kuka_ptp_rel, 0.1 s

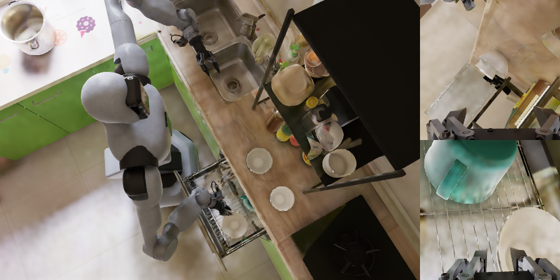R joints -63 45 -25 86 52 -20 46, 341 -367 120, 53 -35 -77, 8 -89 46, 30. L joints 18 10 56 -99 82 2 -67, 335 285 568, 37 -91 -21, 63 41 -65, 85. Camera 222 -351 1873, 3 23 -97, 99 -14 0

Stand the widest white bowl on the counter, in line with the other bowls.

R: PTP_REL {A1 0.20, A2 0.20, A3 -0.06, A4 -0.52, A5 -0.10, A6 0.09, A7 -0.24}
R: GRIP(29.6)
L: GRIP(86.1)
